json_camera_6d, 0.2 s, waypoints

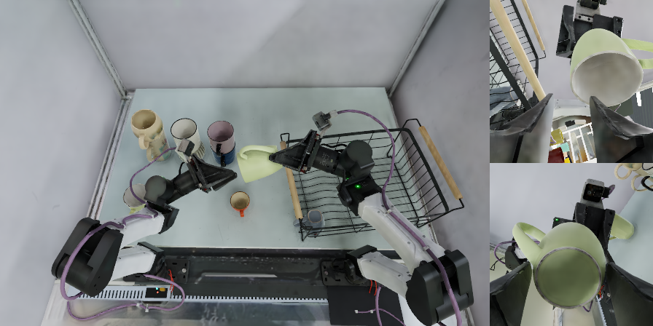R 78 -16 755, -93 -35 12, 12 3 99, 73. L -41 28 807, 88 -48 -5, -18 -24 -95, 34. Camera 966, -3 -51 -86
{"right": {"position": [0.078, -0.016, 0.755], "rotation": [0.347, -0.938, -0.017, 0.118, 0.026, 0.993], "gripper": 0.073}, "left": {"position": [-0.041, 0.028, 0.807], "rotation": [-0.448, -0.844, 0.296, -0.181, -0.239, -0.954], "gripper": 0.034}}

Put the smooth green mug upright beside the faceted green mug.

{"right": {"position": [0.078, -0.016, 0.755], "rotation": [0.347, -0.938, -0.017, 0.118, 0.026, 0.993], "gripper": 0.057}, "left": {"position": [-0.022, 0.023, 0.802], "rotation": [-0.436, -0.853, 0.286, -0.177, -0.231, -0.957], "gripper": 0.045}}
